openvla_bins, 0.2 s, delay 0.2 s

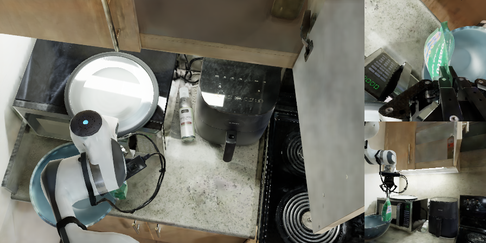R -206 139 1248, 0 40 92, -81 54 -23, 6. Camera 1532, 0 -39 -92

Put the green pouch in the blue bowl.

107 127 128 128 128 128 0
